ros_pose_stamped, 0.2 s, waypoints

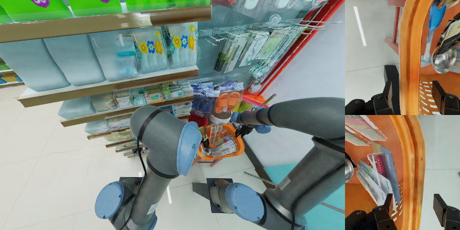R 407 -587 745, -23 6 -97, 15 -98 -10, 55. L 334 -190 721, -11 -25 -96, 15 -96 23, 55. Camera 67 11 1597, 56 2 -83, 1 -100 -1
right_pose: {position: {x: 0.4069, y: -0.5873, z: 0.7446}, orientation: {x: -0.990, y: -0.080, z: 0.111, w: 0.040}}
right_gripper: {position: 0.0553}
left_pose: {position: {x: 0.3343, y: -0.1904, z: 0.7213}, orientation: {x: 0.988, y: 0.067, z: -0.064, w: 0.123}}
left_gripper: {position: 0.0550}

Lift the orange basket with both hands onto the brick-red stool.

right_pose: {position: {x: 0.4125, y: -0.5893, z: 0.7914}, orientation: {x: -0.990, y: -0.080, z: 0.111, w: 0.040}}
right_gripper: {position: 0.0746}
left_pose: {position: {x: 0.3376, y: -0.1849, z: 0.7672}, orientation: {x: 0.988, y: 0.066, z: -0.064, w: 0.127}}
left_gripper: {position: 0.0748}
